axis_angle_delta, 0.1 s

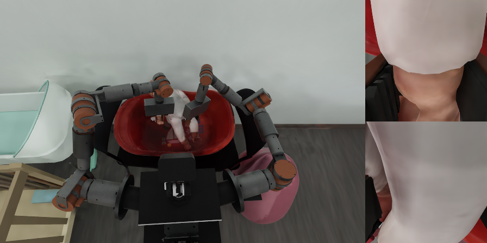R 368 -90 359, -21 20 -96, 56 -78 -28, 60. L 367 91 393, -14 11 -98, 12 -98 -13, 26. Camera -140 -8 1303, 47 -3 -88, -6 -100 0

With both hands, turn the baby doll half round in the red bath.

right position: 0.8 -0.6 -0.7; rotation: -0.04 -0.01 1.00 4.4; gripper: 2.0
left position: -0.6 -0.5 -0.7; rotation: -0.05 0.13 0.99 4.6; gripper: 0.0
